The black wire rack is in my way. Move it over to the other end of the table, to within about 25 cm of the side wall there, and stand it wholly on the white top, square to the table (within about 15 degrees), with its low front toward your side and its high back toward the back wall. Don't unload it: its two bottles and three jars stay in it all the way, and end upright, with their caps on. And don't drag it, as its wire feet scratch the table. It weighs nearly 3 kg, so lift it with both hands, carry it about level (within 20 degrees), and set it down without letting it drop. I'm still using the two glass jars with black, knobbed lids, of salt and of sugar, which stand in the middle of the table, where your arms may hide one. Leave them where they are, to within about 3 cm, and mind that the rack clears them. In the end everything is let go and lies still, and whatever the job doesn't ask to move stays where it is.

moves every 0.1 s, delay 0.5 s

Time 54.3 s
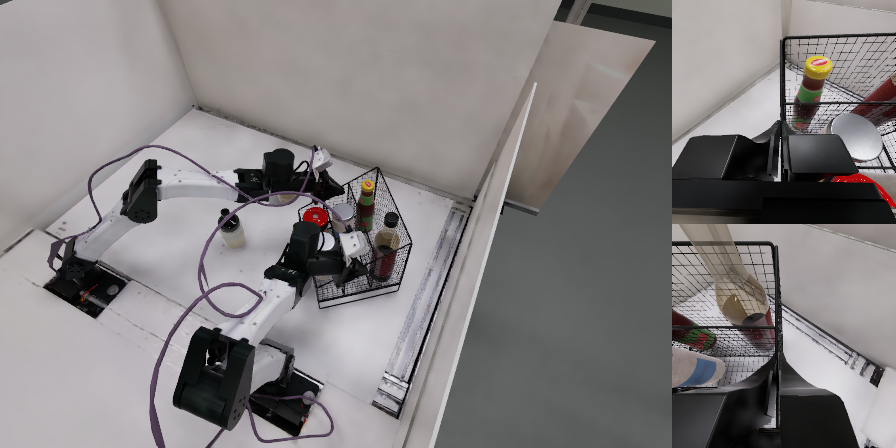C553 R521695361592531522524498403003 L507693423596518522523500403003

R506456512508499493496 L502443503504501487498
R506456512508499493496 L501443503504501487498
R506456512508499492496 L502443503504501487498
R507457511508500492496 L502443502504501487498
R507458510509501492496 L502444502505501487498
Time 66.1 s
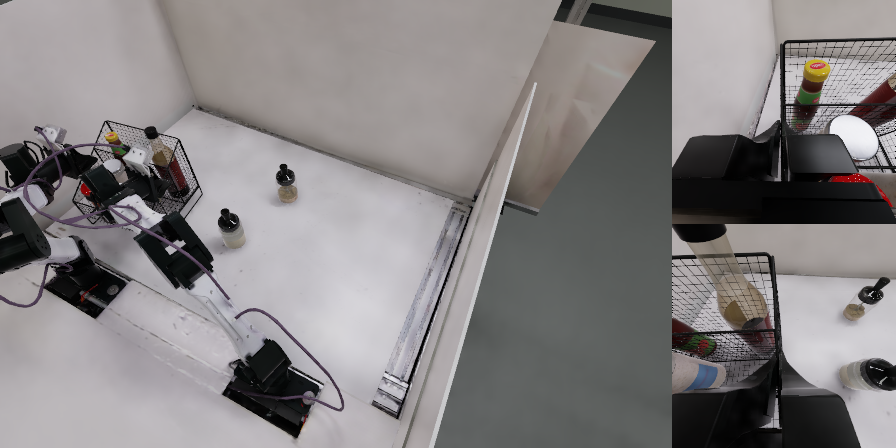C553 R384694433536527589593499463004 L324691455533517593594500466003

R503560484478491486496 L511577480465499480498
R502560484478491486496 L510577480465499481498
R503560484478491486496 L511577480465499481498
R503560484478491486496 L511577481465499481498
R503560484478491486496 L511577480465499481498
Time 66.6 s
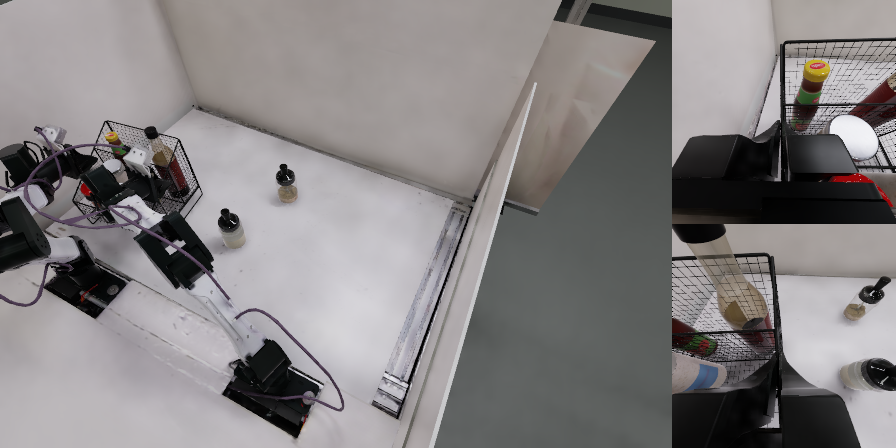C553 R384694433535527590593500463004 L324691455534517593594500466003

R503560484478491486496 L510577480465499481498
R503560484478491486496 L510577480465499481498
R500500500500500500496 L500500500500500500498
hold
L500505500
R500502500 L501506503497502498498
R499502500 L501506505497503498498
R499502500 L501506505497503498498
R500490497499499500520 L499493504497503498522
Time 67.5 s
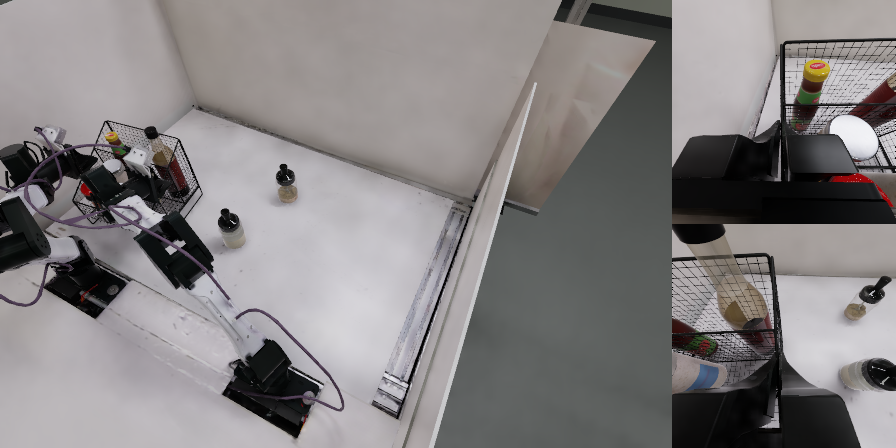C553 R384694433536527590593500463004 L324691455533516593594500466003

R500477495499499500520 L496481502497503498522
R500465490499499500518 L495469499497503498519
R499454485497498498500 L489477496491500496500
R501452482496497497540 L487505496484498492540
R502455480496497496540 L488525497480498490540
R501464478495496495540 L488536499479498489540
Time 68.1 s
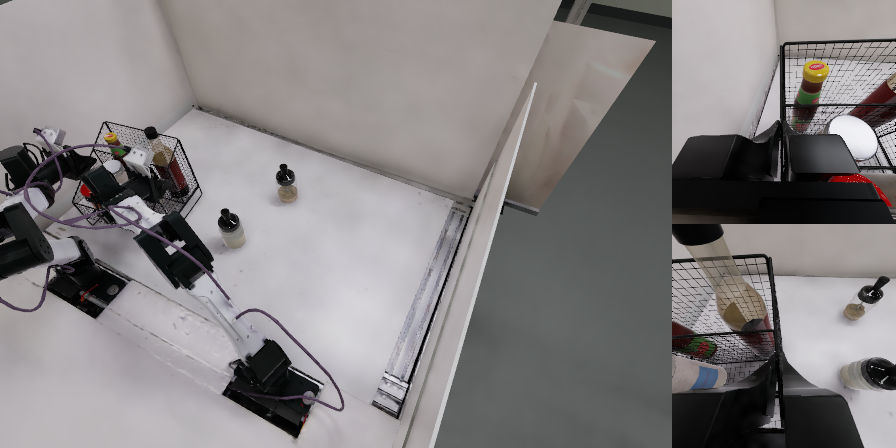C553 R384694433536526589593501462013 L324688453533514593594503466013

R499472478494495495530 L488535501480498490531
R497479480493494494526 L487532503482497491526
R498482482493494494514 L487530504484497492514
R498481483494495495500 L487529504484497493500
R498479483494495495500 L486529505484497493500
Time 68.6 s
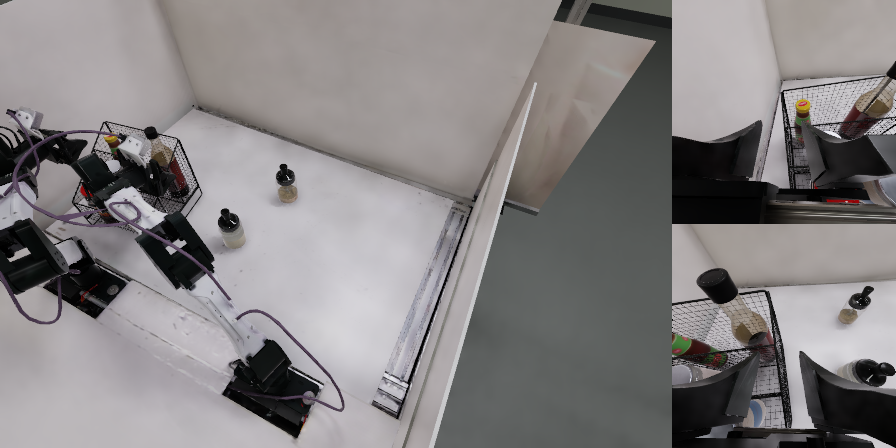C553 R386682432539524589591507459063 L324668450536504593592512464064

R498477483495495496500 L486528505485497493500
R498479483495495496500 L486528505485497493500
R499484484494495495500 L487529506485497492500
R498487485494495495500 L487529507485497492500
R498488486495495495500 L488529508485497492500
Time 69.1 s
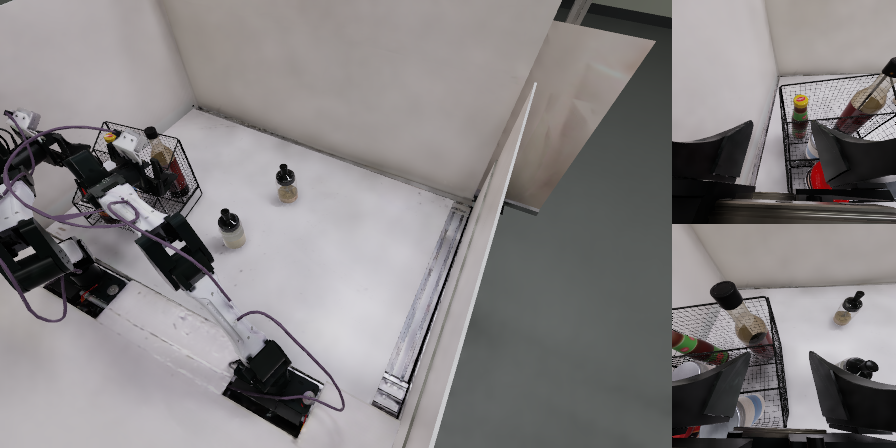C553 R386678429539524589591505459090 L323669448536507593592509463091

R498490487495495495500 L487529508485496492500
R497491487495494495500 L487529508486496493500
R497491487494494495500 L487530508486496493500
R498492488495494495500 L487530508486496493500
R499497491494495495500 L489528507487496493500
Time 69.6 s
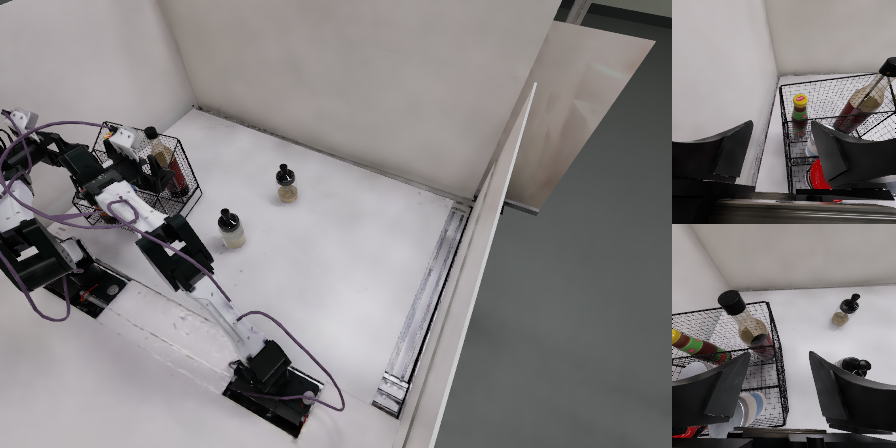C553 R386674428539524589591506458090 L323668447537507593592509463091

R500502496495496496500 L492524505489497493500
R500508499495498496500 L496516502492498495500
R499509501496498497500 L498509500496499497500
R499507502 L500503500
R499506503
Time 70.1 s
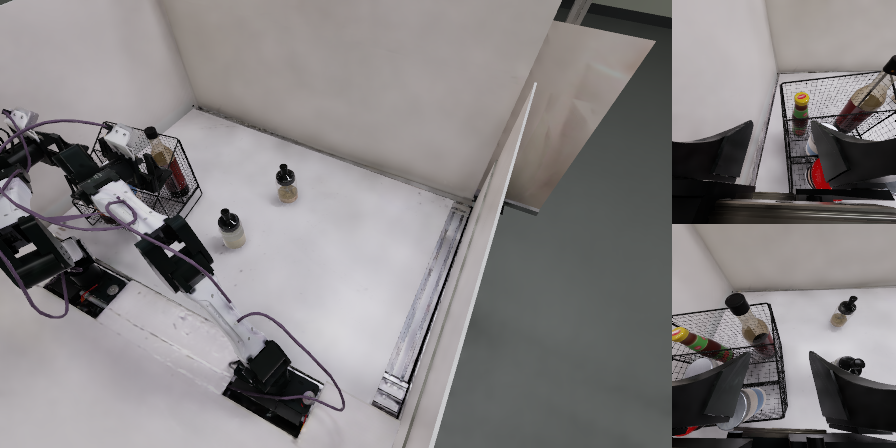C553 R385671426537524590592505460090 L322670448536511593593507463091

R499506503 L501498500
R500505503 L501498500
R500505503 L501498500
R500505503 L501498500
R500505503 L501498500
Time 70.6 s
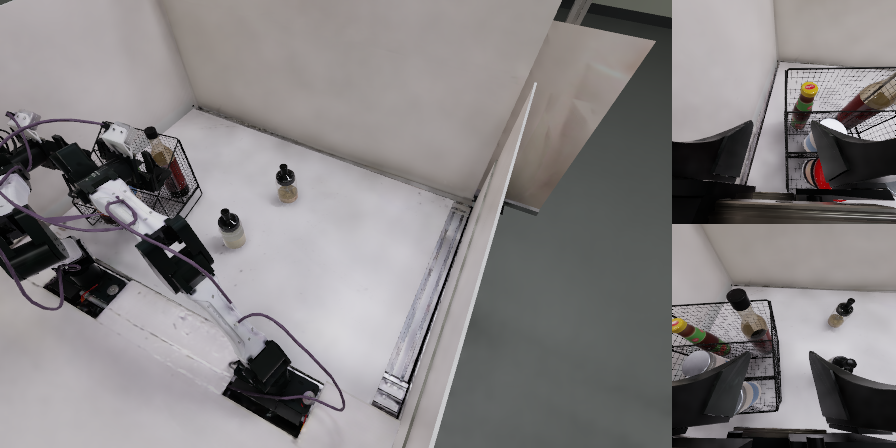C553 R385671424535527590593500463090 L320676449534518592594498466091

R500505503
R499504502
R499504502
R499504501
R500502501
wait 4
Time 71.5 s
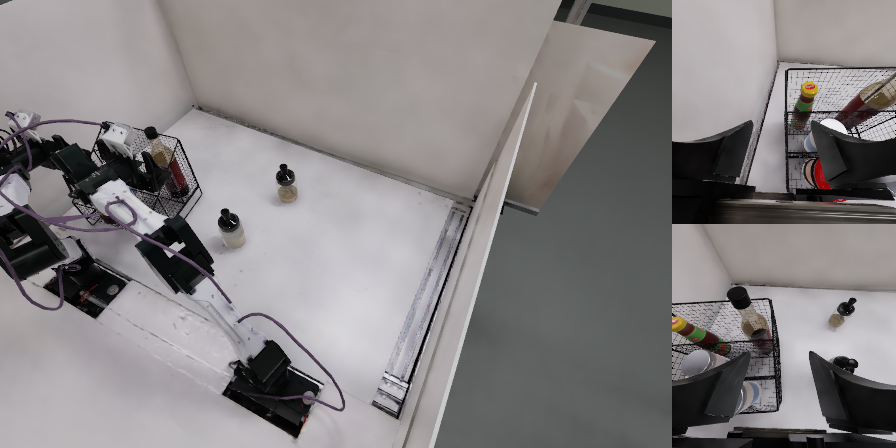C553 R385672425535527590593500464090 L320676449534518592594498466091

hold
hold
hold
hold
hold
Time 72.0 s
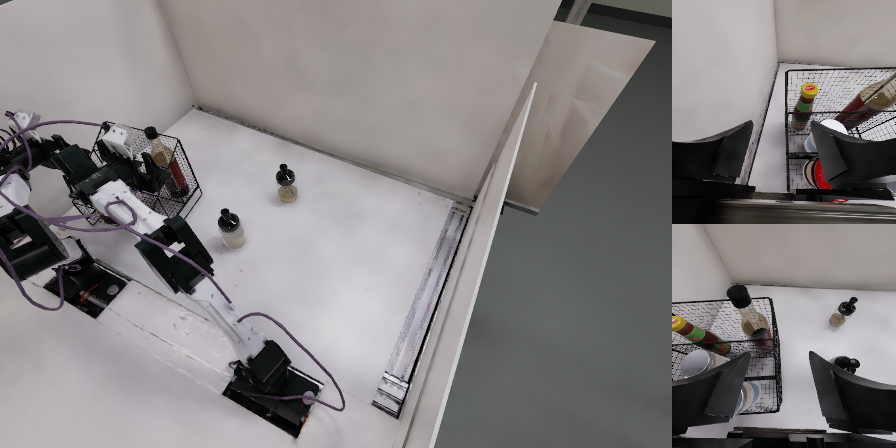C553 R385672425535527590593500464090 L320676449534517592594499466091

hold
hold
hold
hold
hold
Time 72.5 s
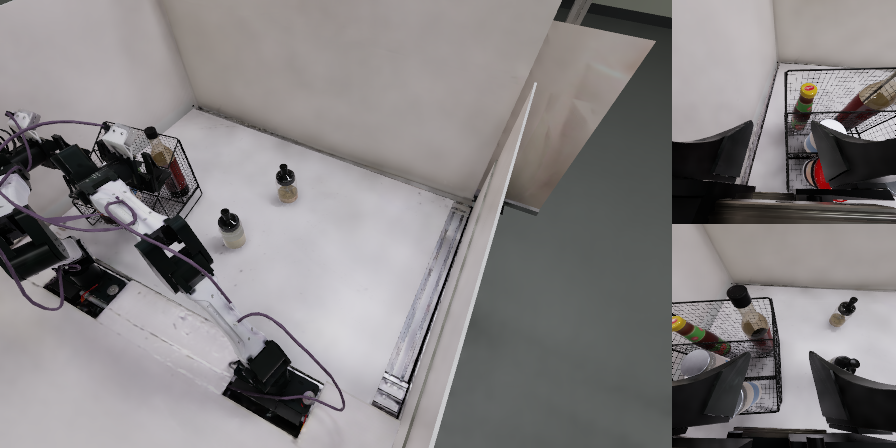C553 R385672425535527590593500464090 L320676449535517592594499465091

hold
hold
hold
hold
hold
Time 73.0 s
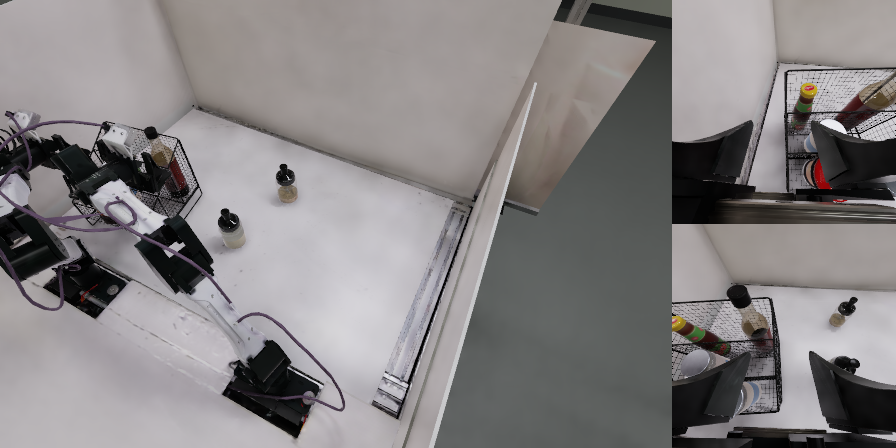C553 R385672425535527590593500464090 L320676449535517592594499465091

done
